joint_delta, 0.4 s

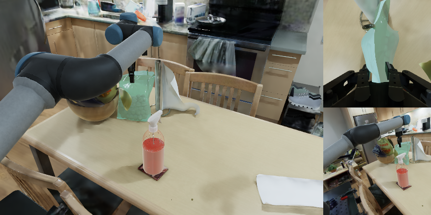R joints -169 -17 14 -87 -90 67, 855 303 209, 0 0 -100, -83 -55 0, 30. Camera 2 -348 719, 73 41 -54, 50 -87 1

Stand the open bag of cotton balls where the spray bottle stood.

R498496510494500498492
